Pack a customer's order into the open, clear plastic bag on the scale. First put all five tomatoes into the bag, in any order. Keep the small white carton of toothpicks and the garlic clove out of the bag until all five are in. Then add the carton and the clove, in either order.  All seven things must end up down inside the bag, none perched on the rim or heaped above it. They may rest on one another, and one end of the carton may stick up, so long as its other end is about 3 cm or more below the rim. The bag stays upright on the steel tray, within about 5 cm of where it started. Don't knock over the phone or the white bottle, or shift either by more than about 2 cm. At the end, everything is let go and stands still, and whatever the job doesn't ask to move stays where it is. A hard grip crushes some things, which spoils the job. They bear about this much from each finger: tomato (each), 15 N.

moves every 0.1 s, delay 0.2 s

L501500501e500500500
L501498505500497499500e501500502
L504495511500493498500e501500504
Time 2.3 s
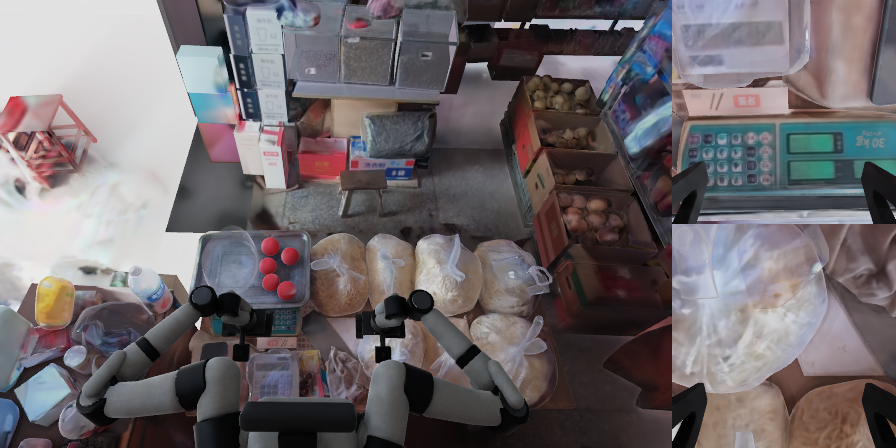C555 R534797357503600502400502501089e591739295 L441797358500600501400500502089e380735301

L505493518500488497500e502499506
L509490522501486496500e503499509
L511488525501484495500e504499511
L513486528500482494500e506498513
L514485532499480493500e507497516
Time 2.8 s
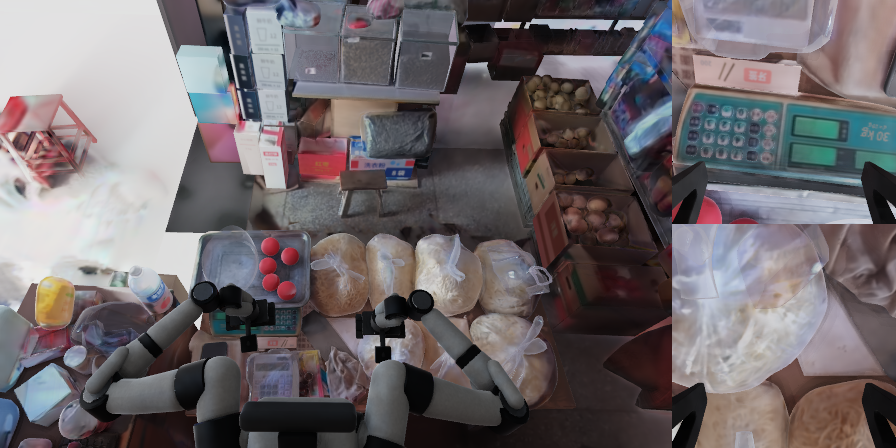C555 R534797357503600502400502501089e591739295 L444795365503600502401504486089e381735303

L516483535500480493500e508496518
L517481535500479493500e509495519
L518481534499478493500e510493520
L517481534498478494500e512491522
L517481533498478496500e513489523
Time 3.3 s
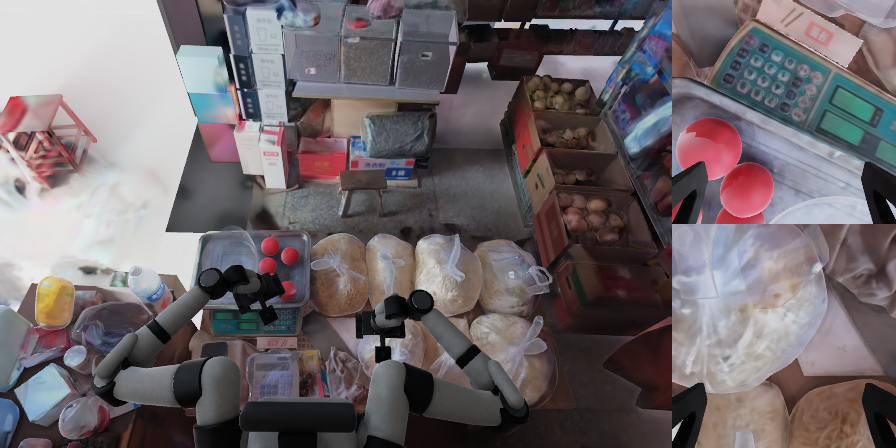C555 R534797357503600502400502501089e591739295 L451789380513599503414513451089e385734311

L517481531498479497500e514487523
L516482528498480498500e515485522
L514484526498480499500e516483521
L513484523499480500500e516481520
L511485520499481501500e517480518
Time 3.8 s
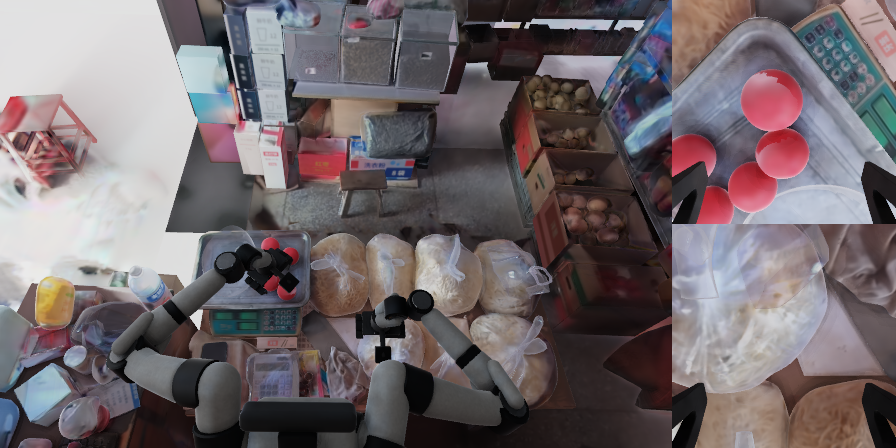C555 R534797357503600502400502501089e591739295 L459782395516599504440513421089e392729321

L508486517499482503500e517480517
L506486515500483504500e517480515
L505487512500485504500e517480513
L503488510501486504500e516481511
L500489509501487504500e514482509
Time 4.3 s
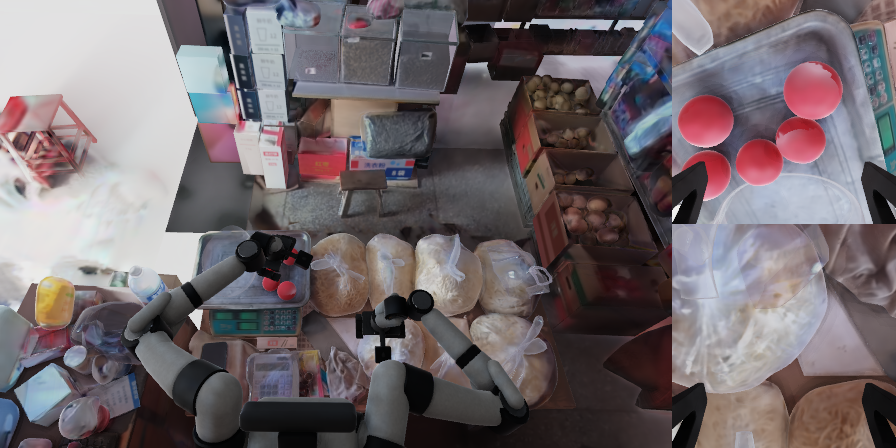C555 R534797357503600502400502501089e591739295 L463777403510599506468509406089e401720330

L500490507501489504500e513485507
L499492506501491504500e511487506
L499494503501494503500e508490504
L499496502500496501500e504493502
L498498501e502496500
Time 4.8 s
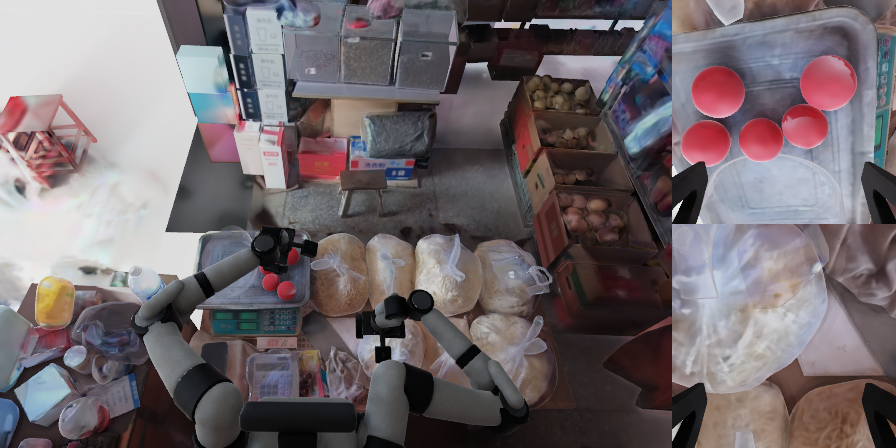C555 R534797357503600502400502501089e591739295 L463773406501600509486509401089e407713333

L498499501
hold
hold
hold
hold
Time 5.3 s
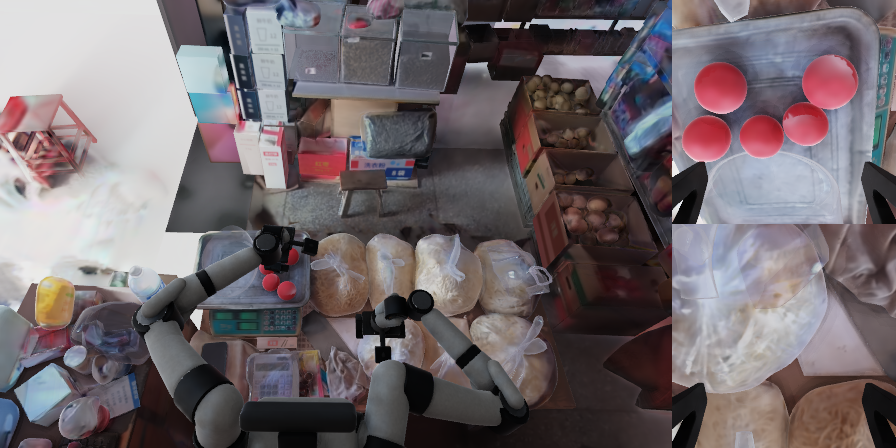C555 R534797357503600502400502501089e591739295 L463772406501600509489509401089e408712334

hold
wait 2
L501509508501498500495
L501518517501496500495
L503526522500495500495
L505530524500495499495
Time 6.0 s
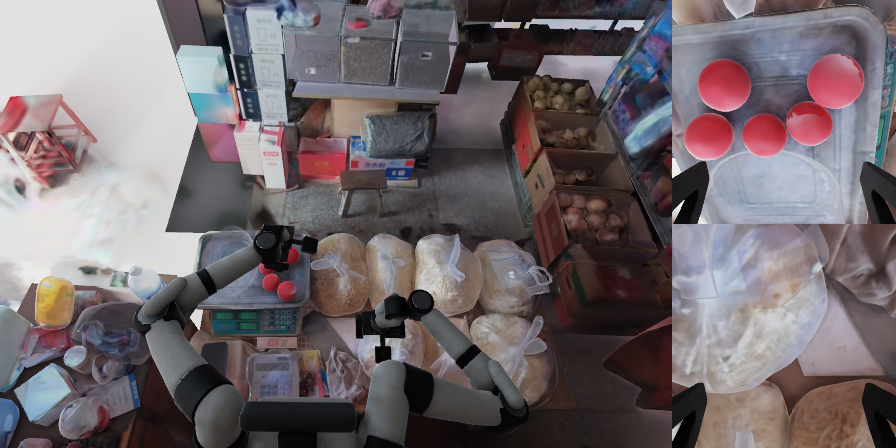C555 R534797357503600502400502501089e591739295 L463773409501600509491509401086e409713335

L506527524501495499495
L506521521501496499495
L506518517500497499495
L505514514501498499495
L504512511501499499495
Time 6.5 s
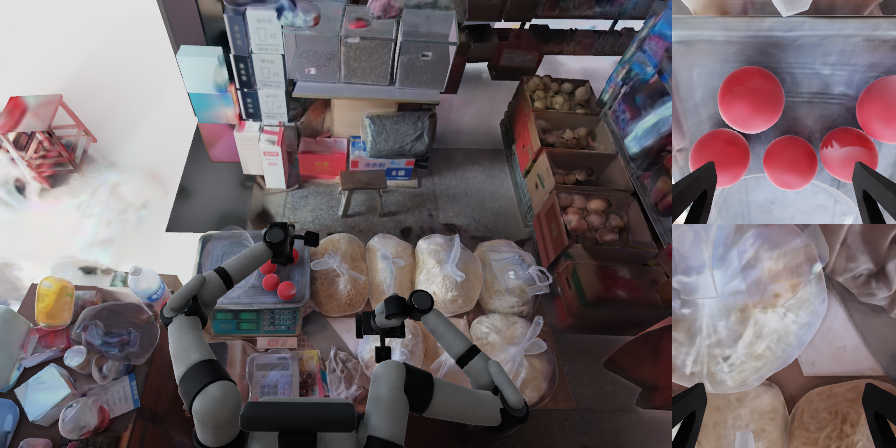C555 R534797357503600502400502501089e591739295 L464786419500600509502509400077e418721341

L503510509500499500500e511503504
L501509508e510502504
L502505507501499500500
L504503505
L503504504
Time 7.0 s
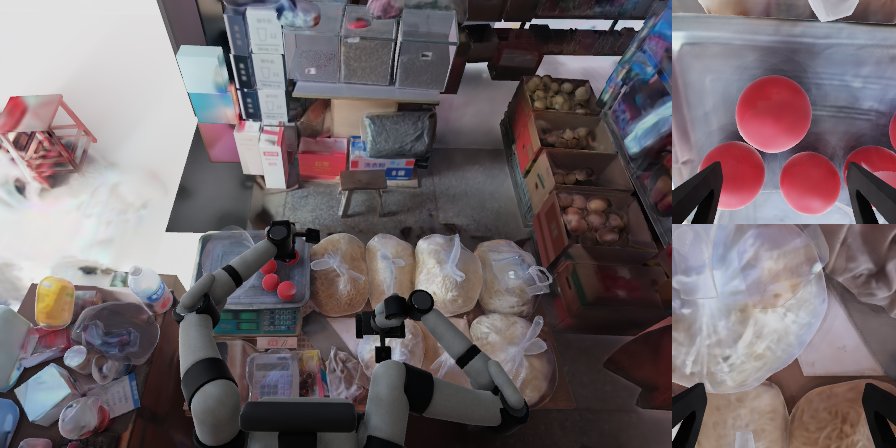C555 R534797357503600502400502501089e591739295 L464791424500600510505510401072e423724343

L501505504
L501505505500499499500
L501505504
L501504503
L501502502
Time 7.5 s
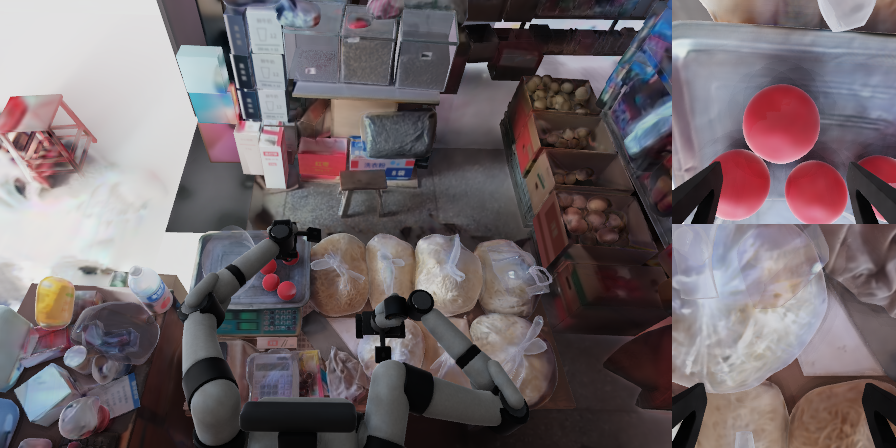C555 R534797357503600502400502501089e591739295 L465793426500600510507510401072e426725344

L500501501
L500501501
hold
hold
hold
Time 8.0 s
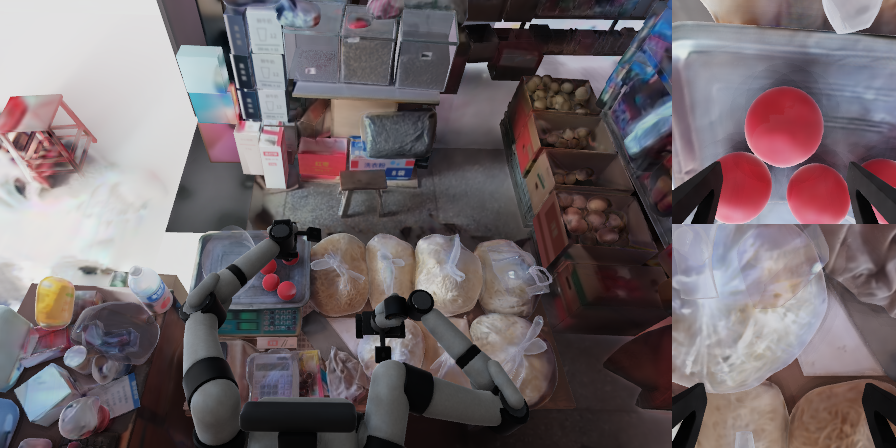C555 R534797357503600502400502501089e591739295 L465793427500600510507510401072e426725344

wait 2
L500510501
L500519502
L501529501
L501532501
L501526501500500500495
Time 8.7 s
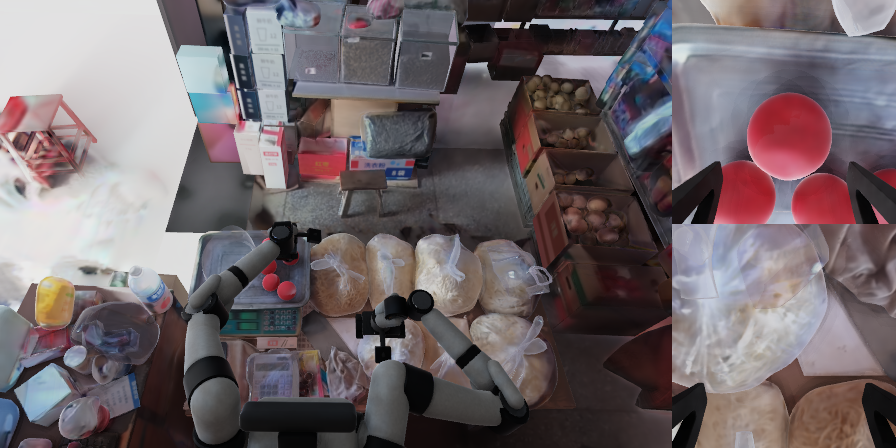C555 R534797357503600502400502501089e591739295 L465798428500599511506511401072e427728344

L502519500500500500495
L501509500500500500495
L501502501500500500495
L500499501500500500495
L500499501500500500495
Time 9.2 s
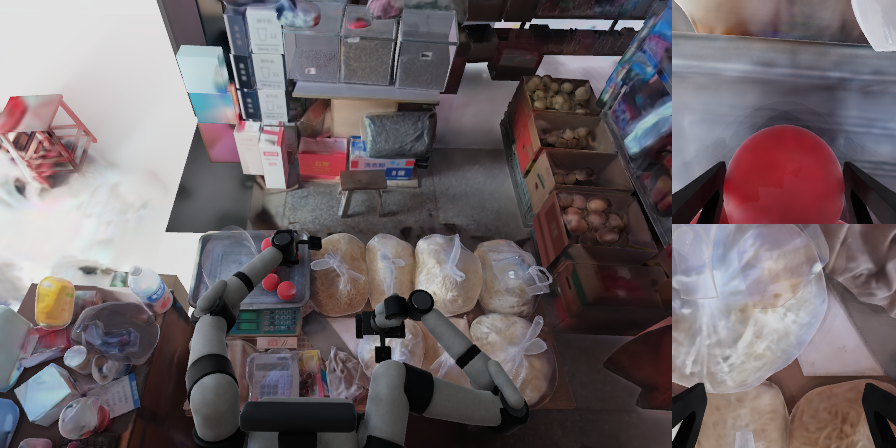C555 R534797357503600502400502501089e591739295 L465807428500599510506510401065e430733344

L499499500500500500495
L500499500500500500495
L500500500500500500495
L500500500500500500495
L500499500500500500495
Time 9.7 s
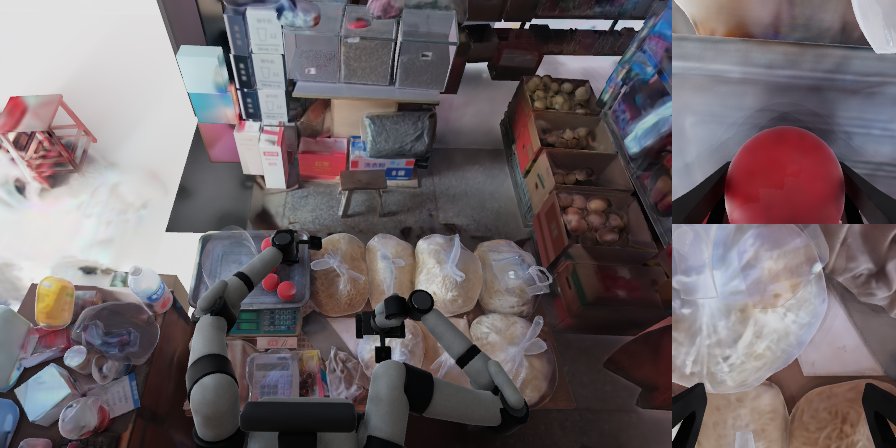C555 R534797357503600502400502501089e591739295 L465807428500599511506510401057e431733344

L499500500500500500495
L500500500500500500495
L500500500500500500495
L500500500500500500508
hold
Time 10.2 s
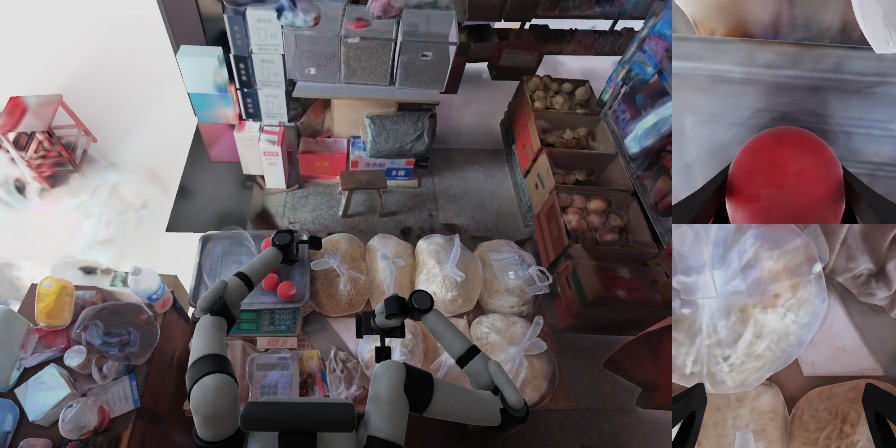C555 R534797357503600502400502501089e591739295 L465807428500599511506510401052e430733344

L500488498
L500476497
L492463497
L484458496
L484473497
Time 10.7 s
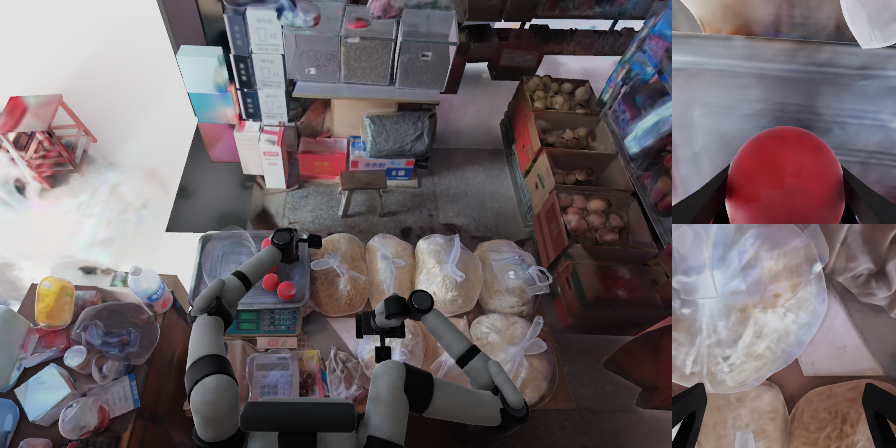C555 R534797357503600502400502501089e591739295 L465802428501599511506511401052e428731344

L490491498
L499501497
L501503496
L502502496
L502502496
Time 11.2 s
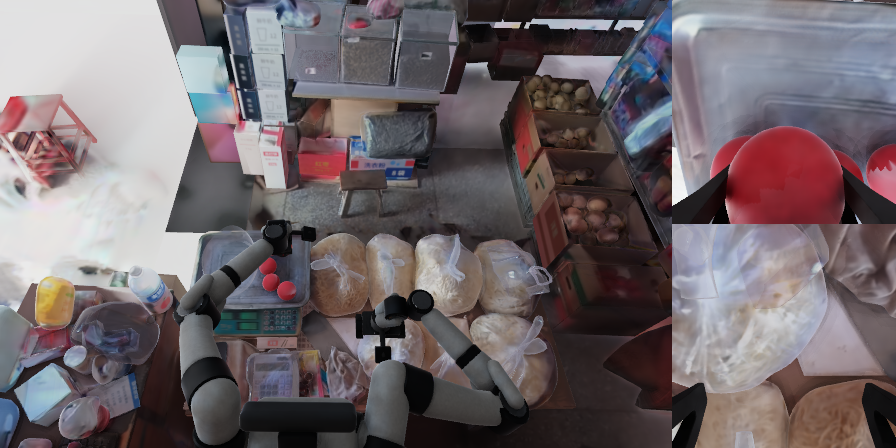C555 R534797357503600502400502501089e591739295 L461793428500599513506513401052e423725343

L501502498
hold
hold
hold
hold
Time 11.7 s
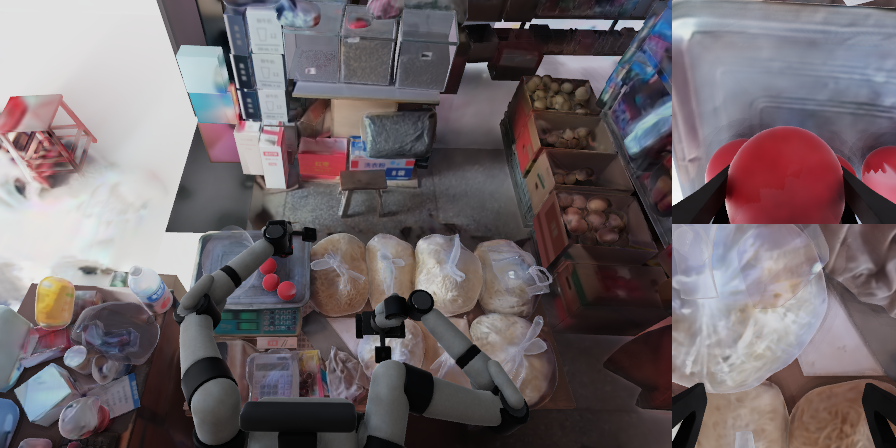C555 R534797357503600502400502501089e591739295 L461793427500599512506512401052e423725343

hold
L497488498
L494477497501499500500
L479467499505497500500
L467462501508496500500
L457471502509495500500
L455480505510494500500
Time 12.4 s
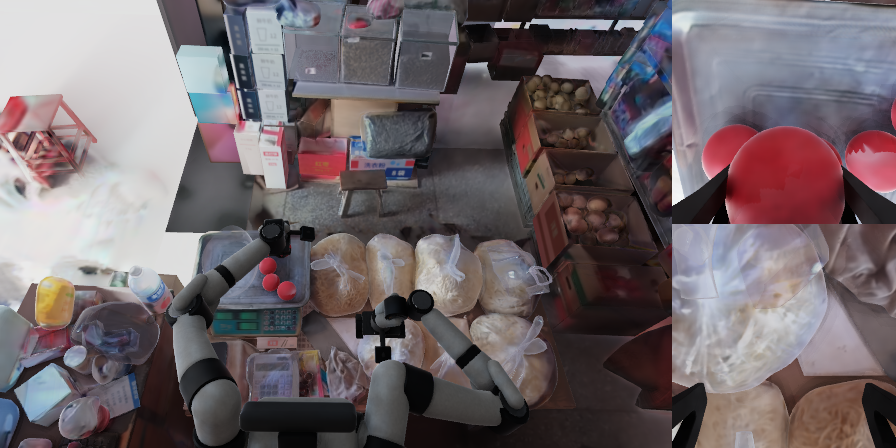C555 R534797357503600502400502501089e591739295 L459787424501599512507512401052e418722341

L458485504509495500500
L471491502506497500500
L471497504506497499500
L468500507508496499500
L464502506509496499500
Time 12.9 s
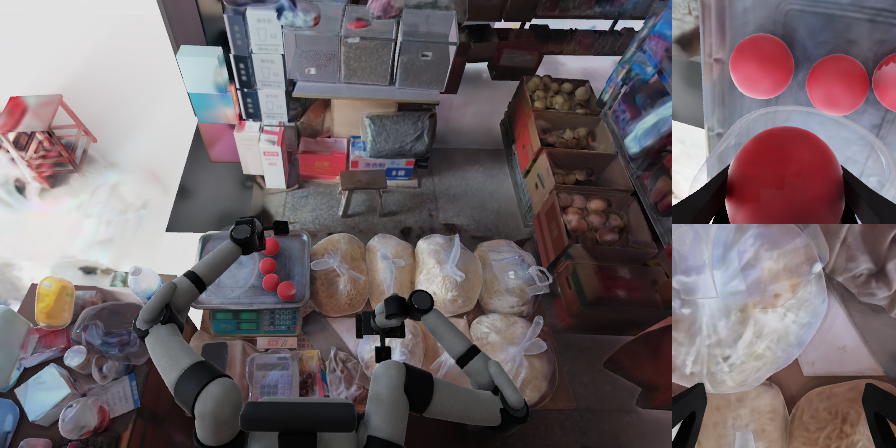C555 R534797357503600502400502501089e591739295 L441779425501597524515523404052e405718333

L462510508508496500500
L467516511507497499500
L476515510506497499500
L481521511504497500500
L482525515504498500500
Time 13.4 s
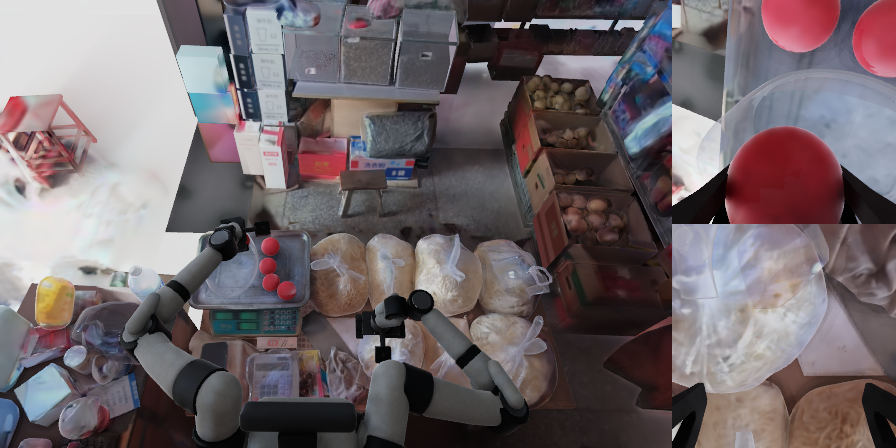C555 R534797357503600502400502501089e591739295 L427784429502594535520534408052e399722329

L484528518505499500500
L490530517504499500500
L494529517503499501500
L499522515
L502516513
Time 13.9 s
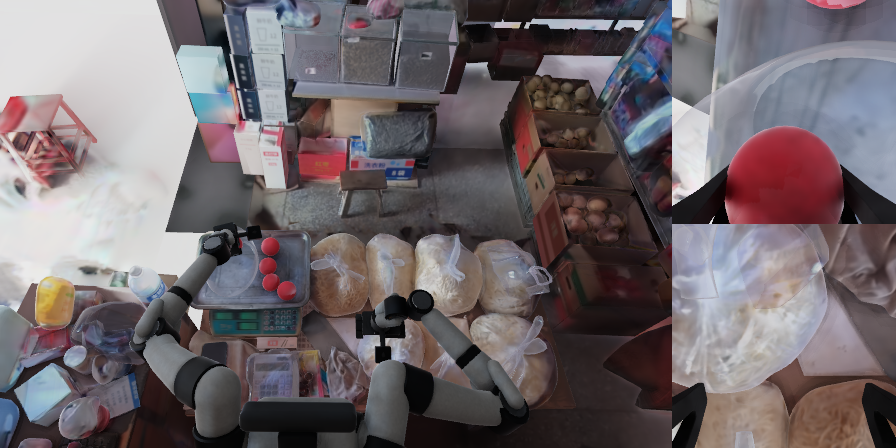C555 R534797357503600502400502501089e591739295 L419798434501592538525537410052e402731330

L500510511
L498505510
L498500507
L498497506
L498496505503501501514
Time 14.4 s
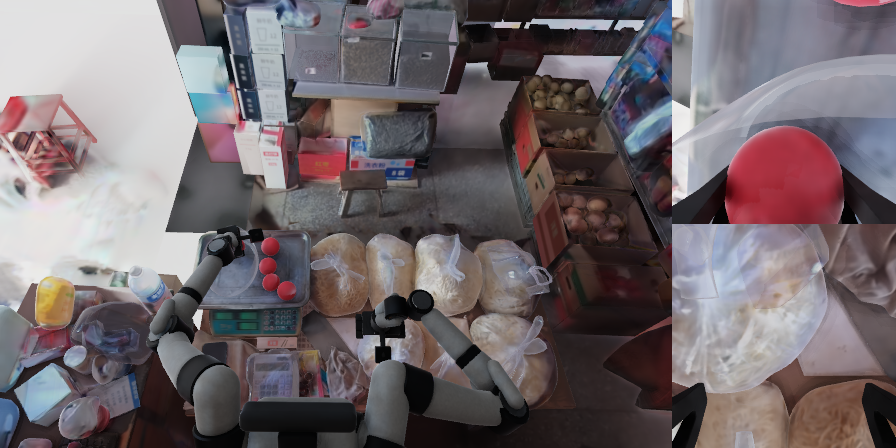C555 R534797357503600502400502501089e591739295 L419806438501592538525537410052e407736334

L497496504503500501513
L497496504502500501508
L498497503
L497498502
L498498501
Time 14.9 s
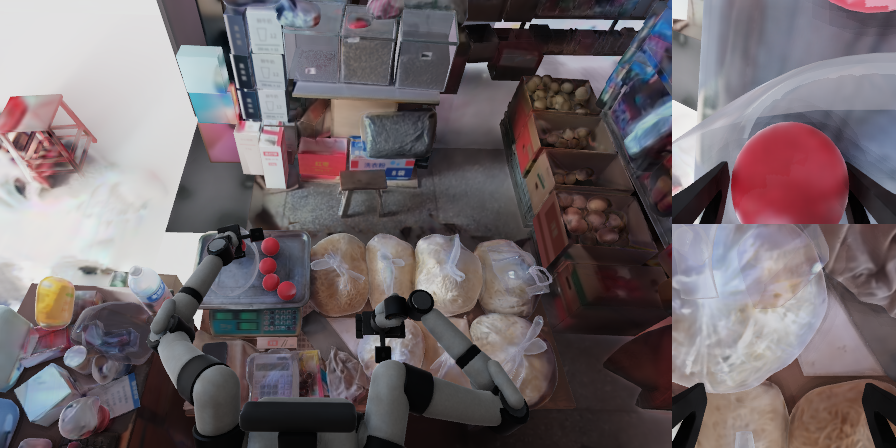C555 R534797357503600502400502501089e591739295 L419806439501592540524538411064e407736334

L500488496
L500478490
L501465481499502501500
L503457476498504501500
L509456471496509502505
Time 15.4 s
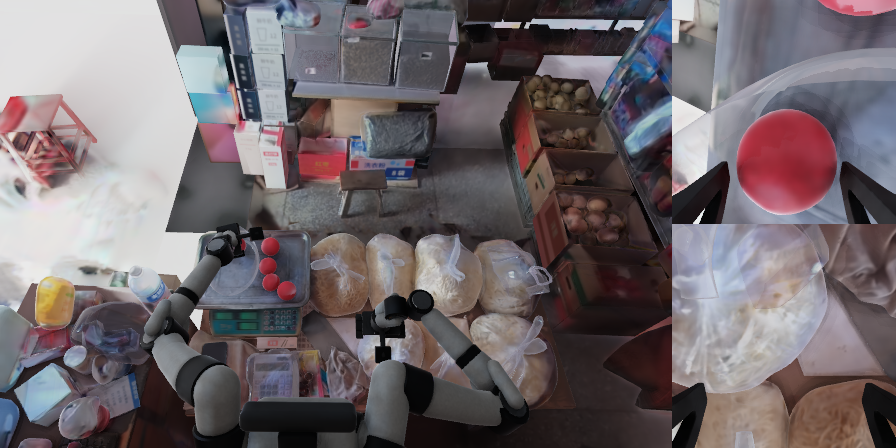C555 R534797357503600502400502501089e591739295 L420800437501591541523540411064e403733331

L513459467495512504505
L519473467493515504500
L521483470493516504500
L514493480495511503500
L516499480494512504500
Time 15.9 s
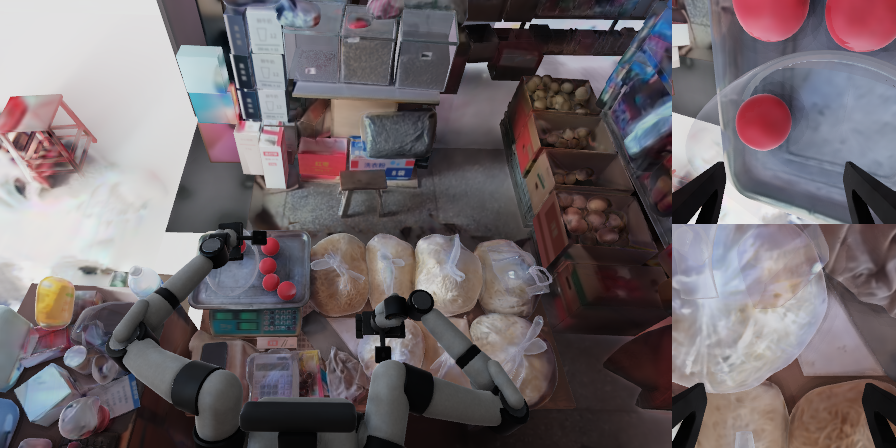C555 R534797357503600502400502501089e591739295 L427782423504593536503536407068e394719323

L521500478493515505500
L526503476492519505500
L527504478493519505500
L525509479493518506500
L527511480493518505500
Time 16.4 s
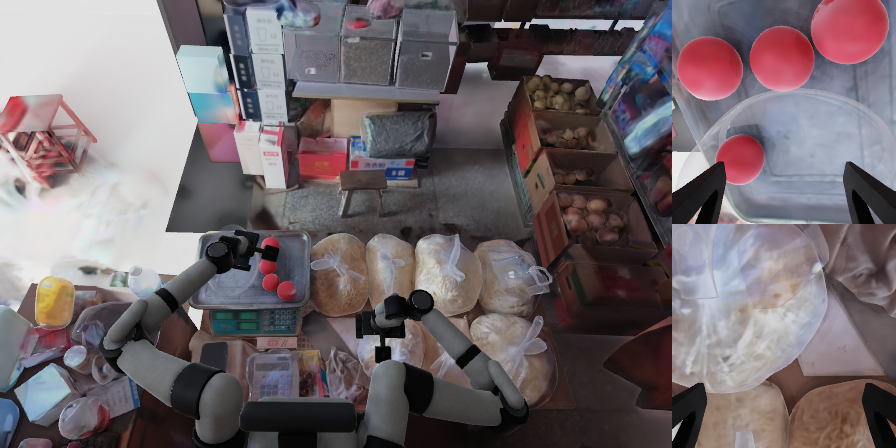C555 R534797357503600502400502501089e591739295 L437782413505597525476526406068e394715322

L519507487495512503500
L514508490496509503500
L512510491496509504500
L514512489495510503500
L512510491496508502500
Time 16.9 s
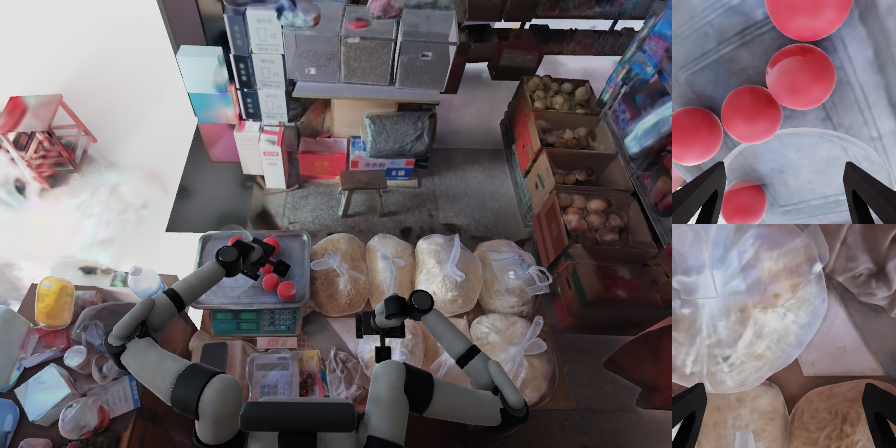C555 R534797357503600502400502501089e591739295 L446786406503598517453516413068e395715323

L506508494497505502500
L503509494497503502500
L502508495498502502500
L501509495498502502500
L501509495497502501500
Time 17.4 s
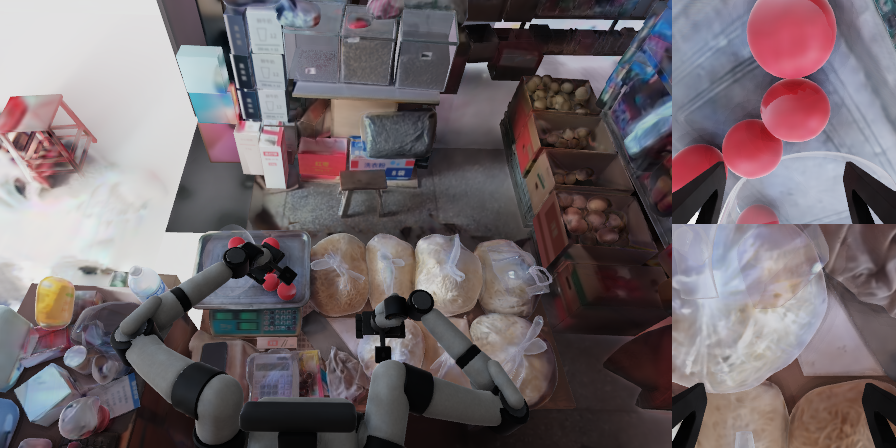C555 R534797357503600502400502501089e591739295 L451789404502599514444513418068e397717325

L501510495497502501500
L501510495497501501500
L502509495498501501500
L501507495
L500505496
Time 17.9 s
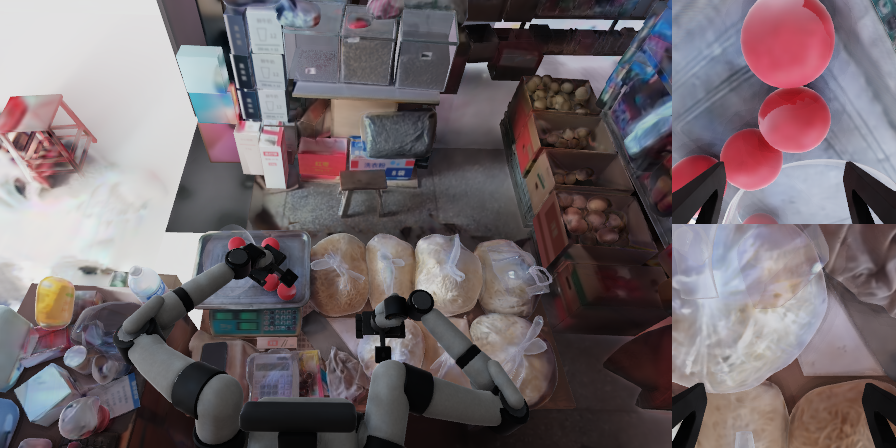C555 R534797357503600502400502501089e591739295 L452791404502599513442512419068e398718326

L500504497
L500503497
L499503497
L499504497
L499503497
L500502497
hold
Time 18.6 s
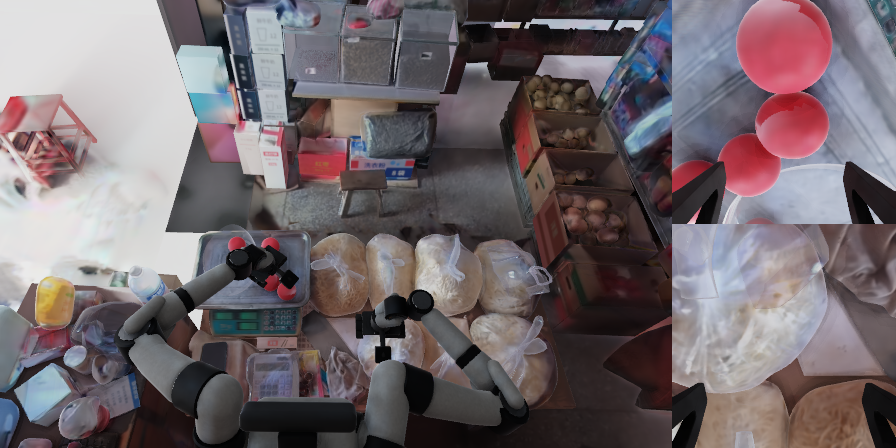C555 R534797357503600502400502501089e591739295 L452793403501599512441511420068e398718326

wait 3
L499511500
L499522500
L499532500
L501533502
L502524504500501499495
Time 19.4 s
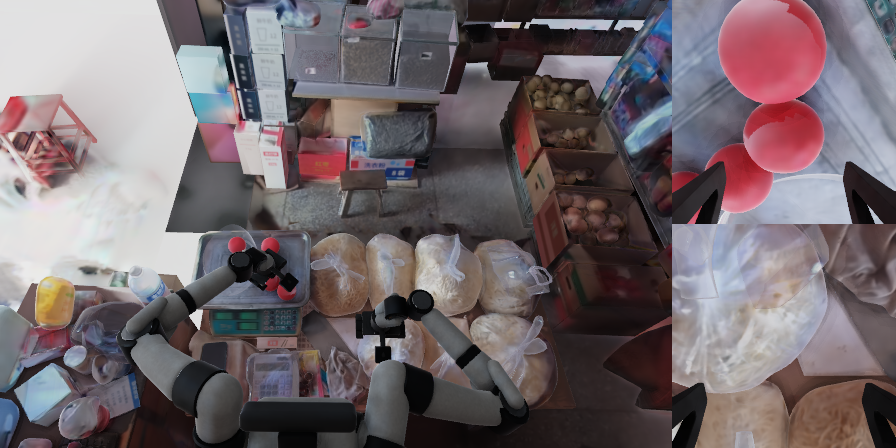C555 R534797357503600502400502501089e591739295 L451798403500599511441509419068e399721327

L502517504501501499495
L502508503501500500495
L500503502501500500495
L500500502501500499495
L499499502501499500495
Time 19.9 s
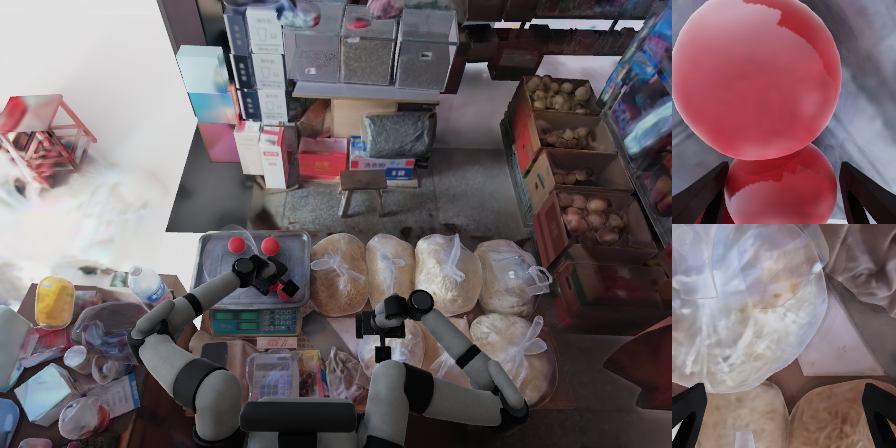C555 R534797357503600502400502501089e591739295 L452808403500600510441508420062e401726329

L499499502501499500495
L500499502501500499495
L499500502501500499495
L500499502501500500495
L499500500500500500495
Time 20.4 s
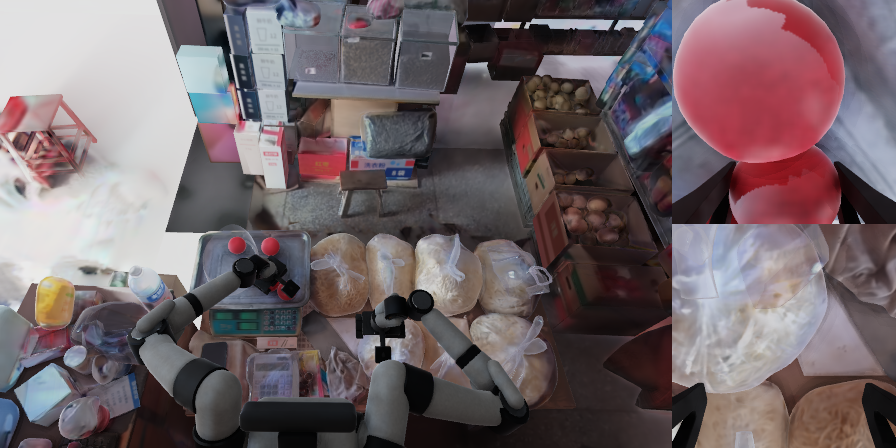C555 R534797357503600502400502501089e591739295 L452808403500599510441509420054e401726329

L500499501500500500495
L500500501500500500495
L500500500500500500495
L499488499500500500508
L500476498
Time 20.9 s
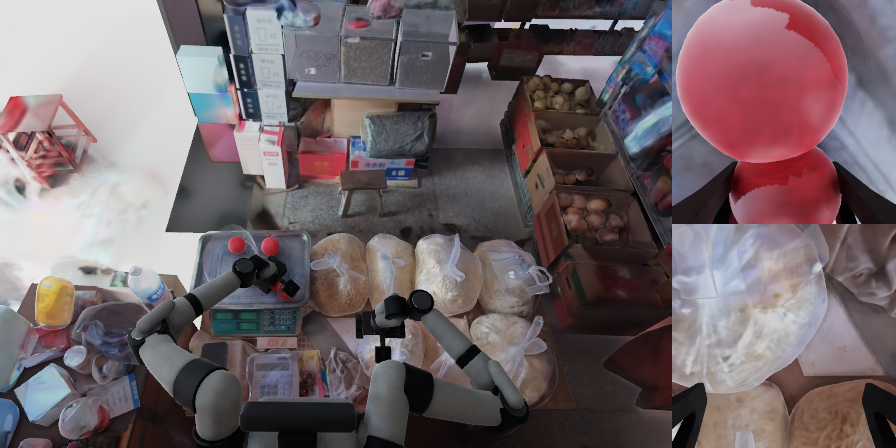C555 R534797357503600502400502501089e591739295 L452808403501599511441509420052e400726328

L497464498
L496457500
L496471501
L497486502
L501498498
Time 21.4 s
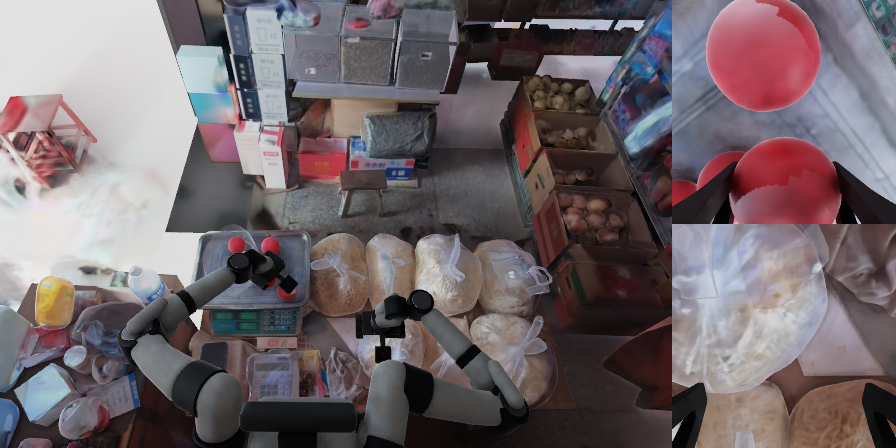C555 R534797357503600502400502501089e591739295 L450797403501599511440509420052e398720327

L502499497
L502499497
L502499497
L501500498
L501499499
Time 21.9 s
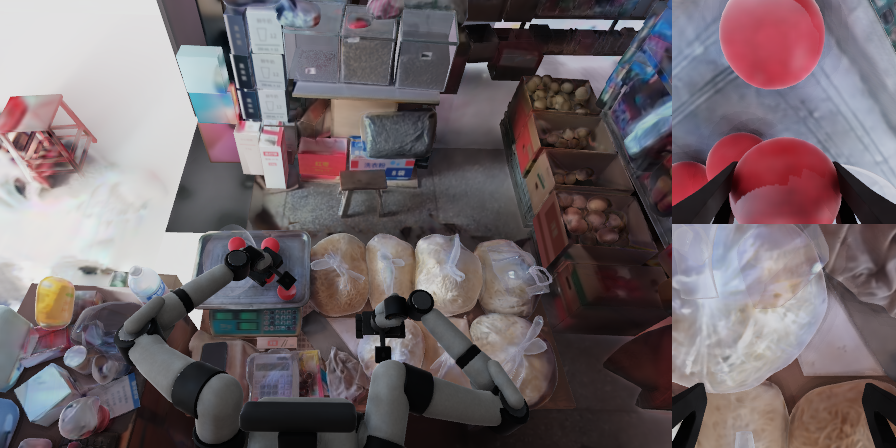C555 R534797357503600502400502501089e591739295 L450794403500599512441510420052e398719326

hold
hold
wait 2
L499488499
L498476498500499500500
L491465503502495500500
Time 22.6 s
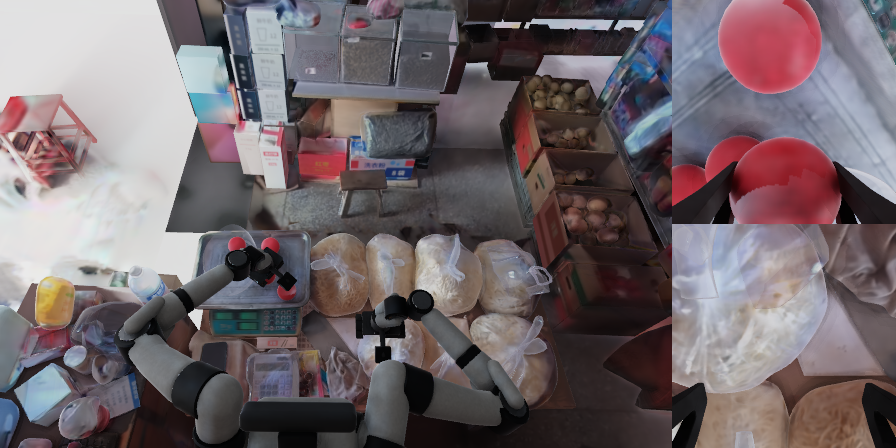C555 R534797357503600502400502501089e591739295 L450794402501599510441509420052e398718326

L484459509504492500500
L474467513506489500500
L469477514506486500500
L466491516506484499500
L467497519507484499500
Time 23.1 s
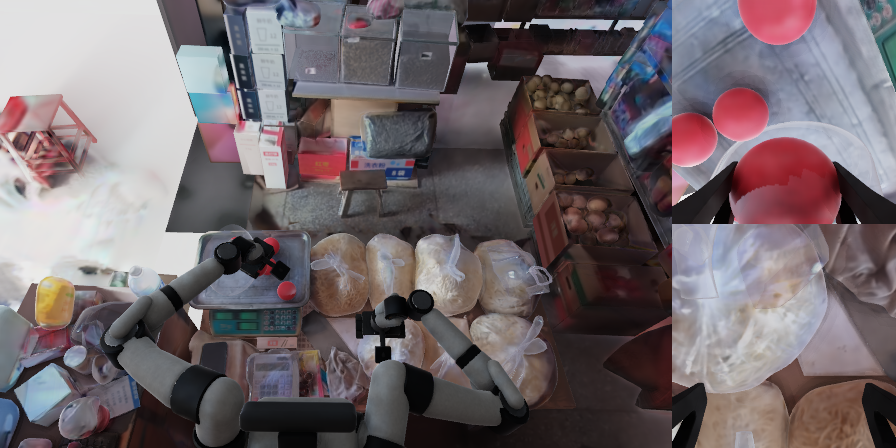C555 R534797357503600502400502501089e591739295 L443781404499599513450511414052e395711322

L473500517506488499500
L472507515505488499500
L471511517506486499500
L471512517506486499500
L473515517505488499500
